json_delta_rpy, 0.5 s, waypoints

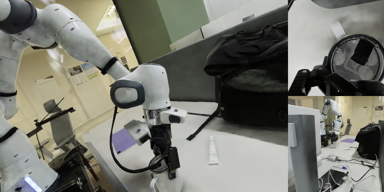R 372 -324 68, -26 6 -96, 21 98 0, 88. Camera 197 -704 415, 48 85 -21, 76 -52 -38

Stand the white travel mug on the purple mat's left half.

{"arm": {"position": {"x": 1.1, "y": 0.5, "z": -1.7}, "rotation": {"roll": 0.2, "pitch": 0.3, "yaw": -0.2}, "grip": 0.99}}
